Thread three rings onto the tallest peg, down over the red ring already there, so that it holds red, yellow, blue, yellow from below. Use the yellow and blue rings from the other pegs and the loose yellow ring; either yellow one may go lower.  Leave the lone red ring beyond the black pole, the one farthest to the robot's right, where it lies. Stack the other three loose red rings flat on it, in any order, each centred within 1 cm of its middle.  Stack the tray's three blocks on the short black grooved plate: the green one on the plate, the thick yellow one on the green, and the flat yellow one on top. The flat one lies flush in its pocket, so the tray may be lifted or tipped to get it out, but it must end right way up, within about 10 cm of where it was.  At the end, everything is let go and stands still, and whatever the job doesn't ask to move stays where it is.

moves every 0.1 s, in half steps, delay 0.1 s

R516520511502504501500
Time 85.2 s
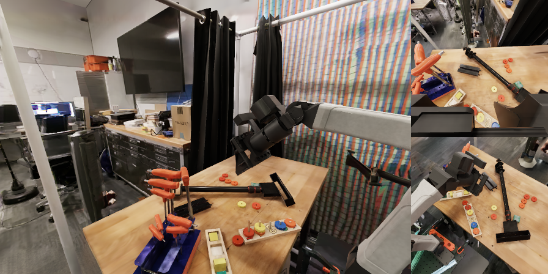C515 R528562378448568552572501570074

R530542519502508501500
R547566526504512501500
R554584530502512501500
R551584531502510501500
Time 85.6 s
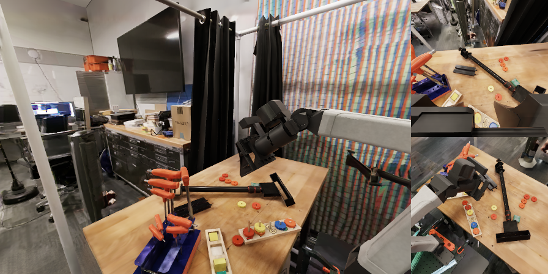C515 R534567381451566557576500565074

R545578533506508502500
R540574534507506504500
R539576532507504504500
R524554524505500504500
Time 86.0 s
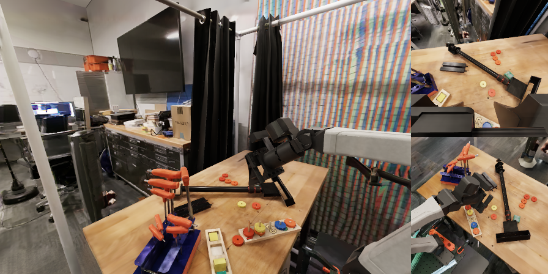C515 R544580386456565562582500557074

R523554523508500502483
R520554524507500504483
R526566524506504502495
R522558517502502501506
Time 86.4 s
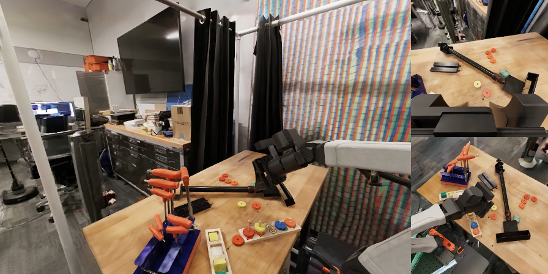C515 R549588390458562566585500553059

R513548514504500501500
R511544513
R511546512502500501500
R510548507
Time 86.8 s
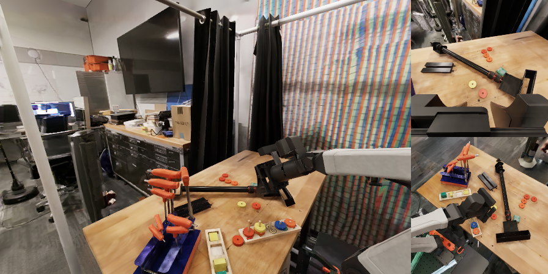C515 R551591392459560569586500551057

R509544505
R506542502
R508546500495498496500
R507552498493498496500
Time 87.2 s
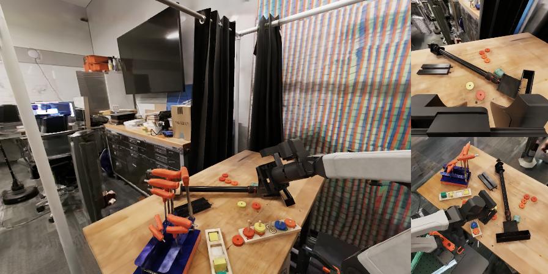C515 R552592394459557571586500550057

R509558496491500495500
R509556496491500495500
R508552494491498495500
R508546494491498495500
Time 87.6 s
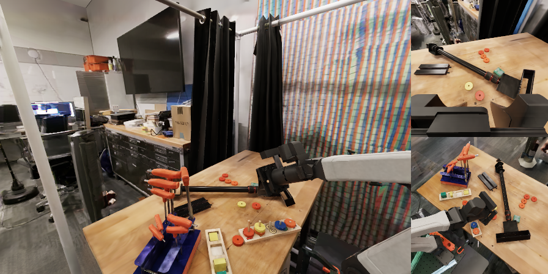C515 R552595395459556572587500550057

R506542493491498495500
R505544491491498495500
R505544489489496495500
R505546489489496495500
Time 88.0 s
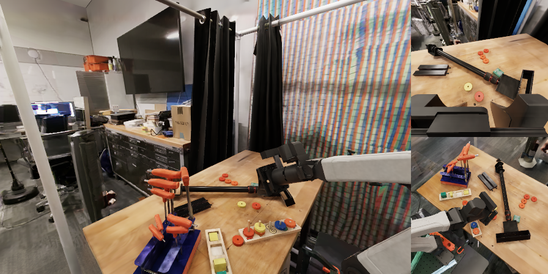C515 R552595396459556572587500549057

R505540489489498495500
R502524492493498496500
R501506496
hold
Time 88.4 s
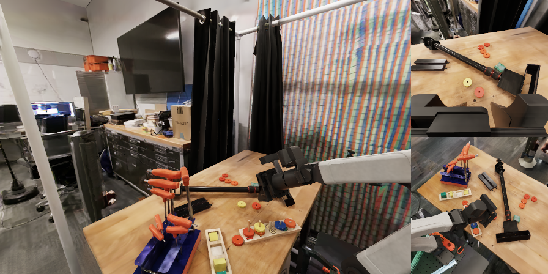C515 R553600394460560569587500550057

hold
R490518512
R483536524
R483534524
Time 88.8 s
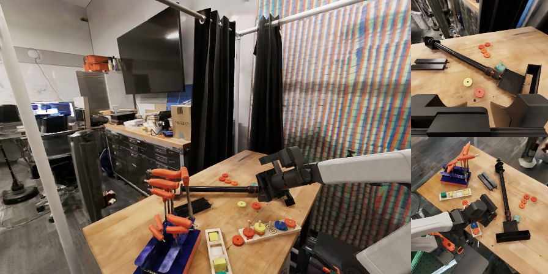C515 R552602396460561568586500551057

R482532526
R480520528507500504500
R477520531509500505500
R481514522507500504500
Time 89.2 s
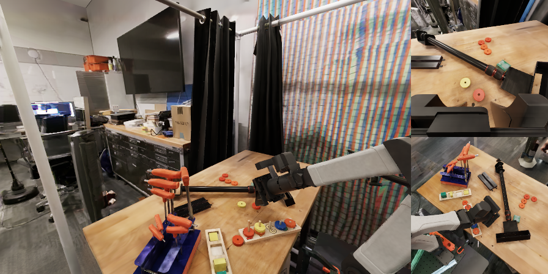C515 R551609399460562567586500551057

R482510518505502504500
R485506517507502504500
R485510515506502502500
R488510511
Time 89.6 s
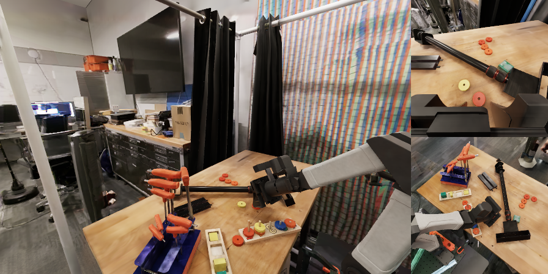C515 R550611401460562568586500551057

R489512509
R491512510
R492514508
R494512507
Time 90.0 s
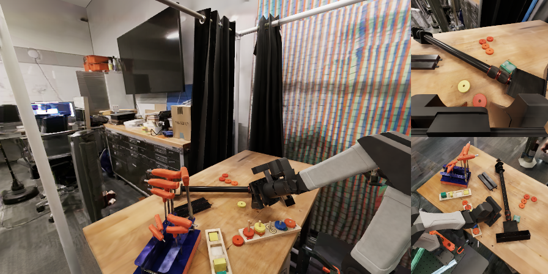C515 R549614402459561568586500552057

R494506507
R495500505
R495498505
R495498503
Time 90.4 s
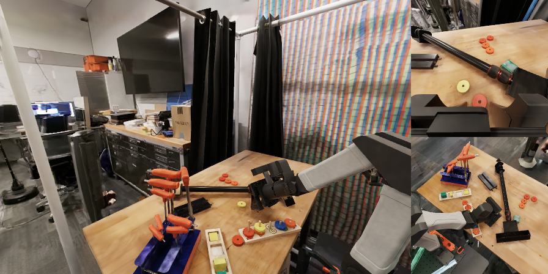C515 R548615402459561568586500552057

R495500503
hold
hold
R504502501
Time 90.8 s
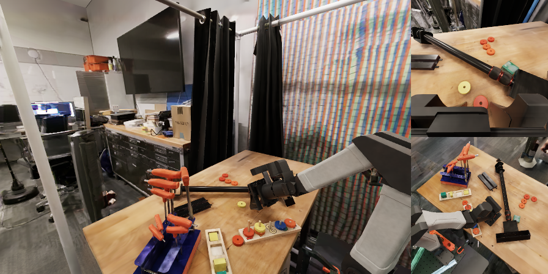C515 R547615402459560569586499552057

hold
hold
hold
hold
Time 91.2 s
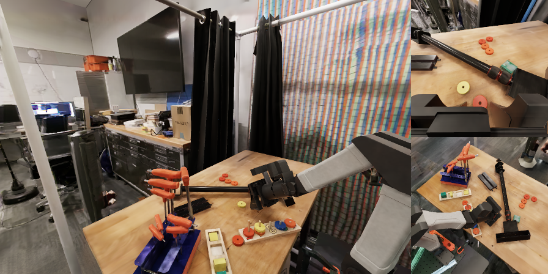C515 R548615402460560569586499550057

R500500500499500502467
R500500500500500500467
R500500500500500500480
R500500500500500500493
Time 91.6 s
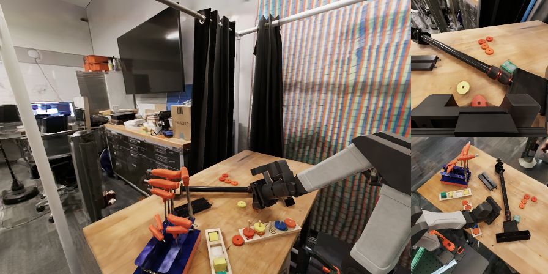C515 R548615402460560569586500550032

R500500500500500500493
R500500500500500500493
R500476500
R500452500
R492418514
R486384529500504500490
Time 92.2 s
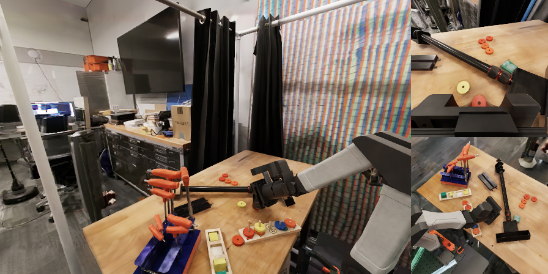C515 R548613402461562568586500550032

R472372563504506501490
R466386576502510501490
R470436575495510496490
R475486568485512494490
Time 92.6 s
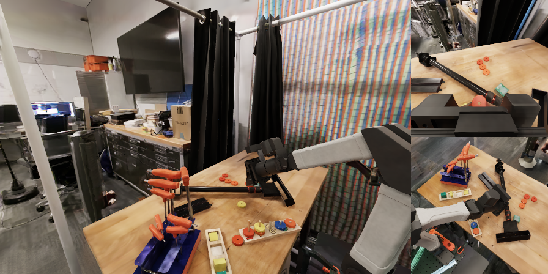C515 R541591418460553575588499548031

R482510555481512493490
R481512559485512494490
R479502567491510495490
R476496570494510498490
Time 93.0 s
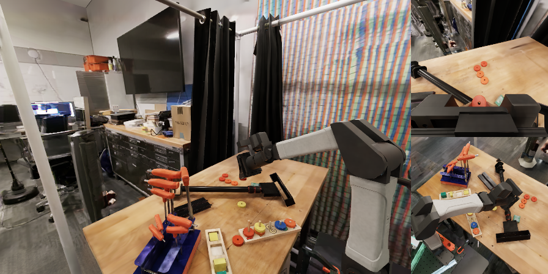C515 R537594427465558573590500543031

R475502572496510499490
R475508572496510499490
R478512571494510498490
R478514571494510498490
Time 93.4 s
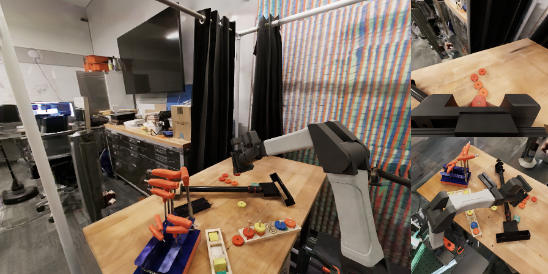C515 R532596442468558575592500539031

R480512565495510496490
R484510556495510496490
R490508535495508496490
R493508525492506498490
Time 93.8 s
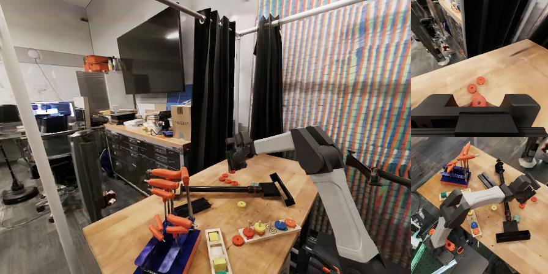C515 R528598453472557577594500535031

R494508521492504498490
R492506523494504498490
R495508517495504496490
R498508514493504496490
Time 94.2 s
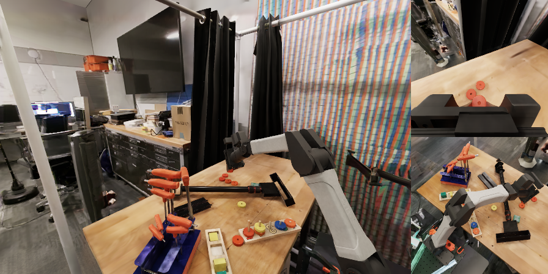C515 R527599457473557577594500533031

R500506508493502496490
R498504508495502496490
R498506508495502496490
R497506512495502496490
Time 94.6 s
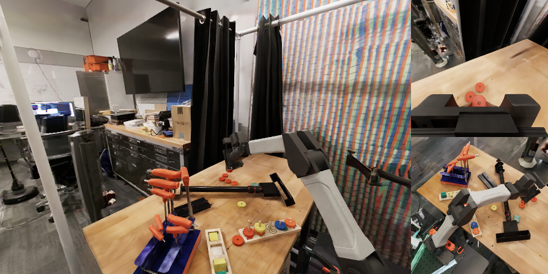C515 R526600460474558577595500532031

R498506508493502496490
R499504502492502498490
R501502496492502498490
R502502494495502496490
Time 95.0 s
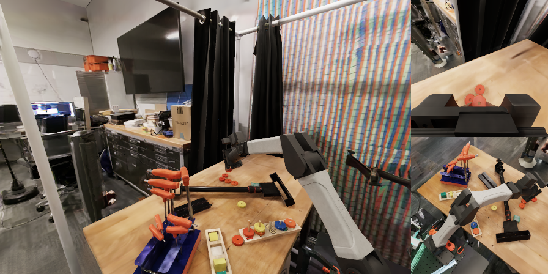C515 R525600461474558577595500531031

R502502494495500496490
R501502496495500496490
R501502496
hold
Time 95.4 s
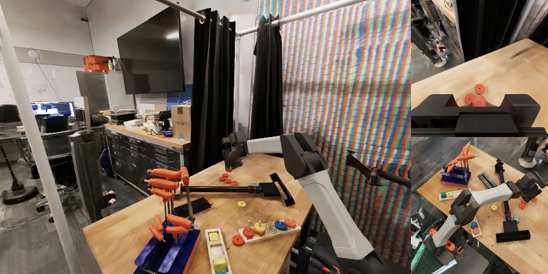C515 R525600461475559577595500531031

R501504496
R501504498
hold
hold
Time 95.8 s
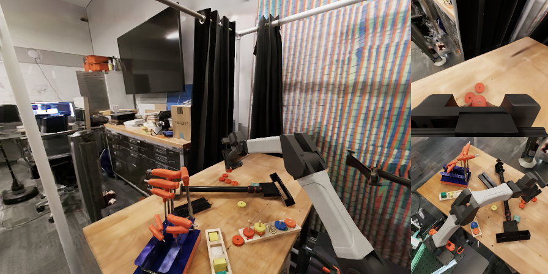C515 R526601460475561576595500531031

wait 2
R496510522
R490522541
R492526535
R498532530
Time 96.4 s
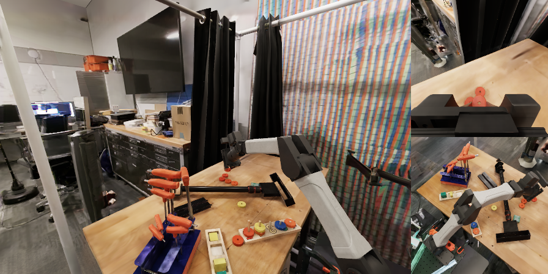C515 R523602466475559577595500531031

R503530526
R501520534
R501514525
R505518518
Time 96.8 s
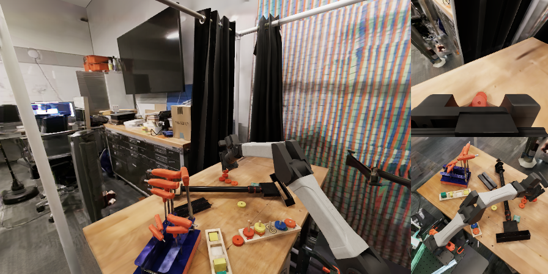C515 R521606469475559576595500531031

R509520513
R509520513
R509518511
R511518512
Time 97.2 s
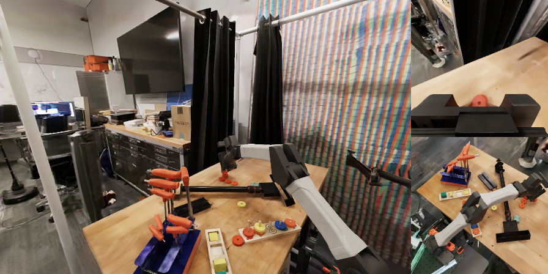C515 R520609472475560576595500531031

R512518510
R512518510
R512514510
R512508510
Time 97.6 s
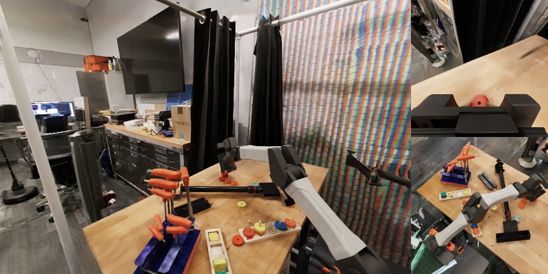C515 R520611472475561576595500531031

R512502510
R512498508
R513498506
R513500506
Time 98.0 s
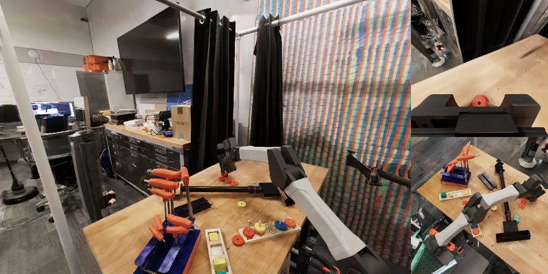C515 R520611472475560576595500531031

R513500506
R507500504
hold
R494500498
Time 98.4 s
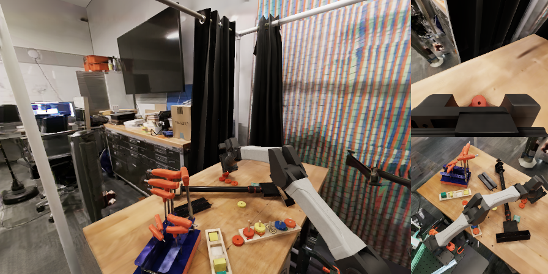C515 R523611474477560576595499530031

R492500498
R492500498
R494500498
R496500499
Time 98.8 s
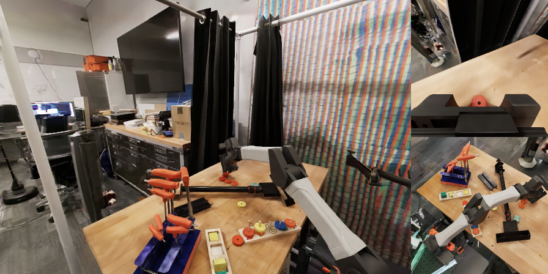C515 R523611473476561576595499531031

R496500499
hold
R498500499500502500525
R500498500500502500525
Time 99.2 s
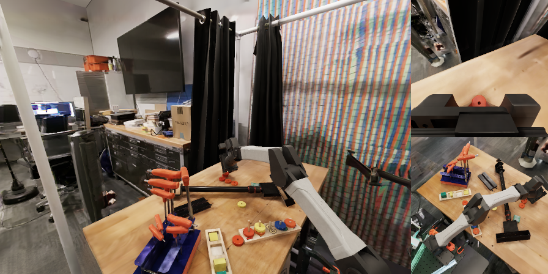C515 R523611473476561576595500531037

R500498500500502500519
hold
R505482489
R510464480
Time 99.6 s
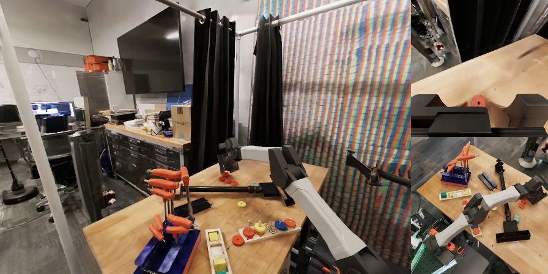C515 R523611473476561576595500531056

R514444466
R514410456502500501500
R504390443505496504500
R491392435507494504500
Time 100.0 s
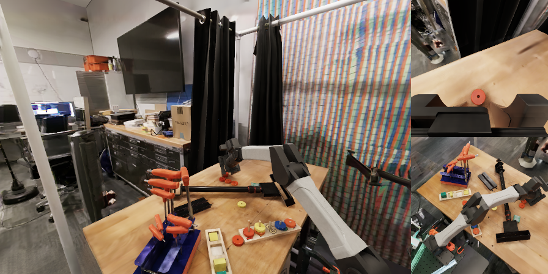C515 R524611469477563574595499531056

R484410433507494504500
R482432453507494504500
R483452464507496504500
R487462471509498505500
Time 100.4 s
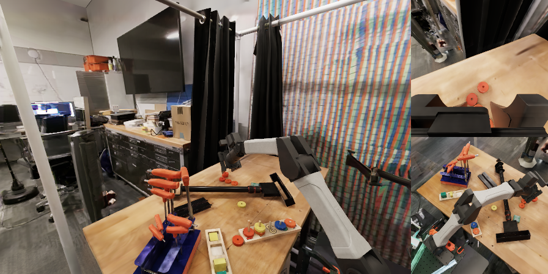C515 R523604460474564573594499534056

R492462471509498505500
R488452476512498508500
R484438483516498509500
R486430492518500509500
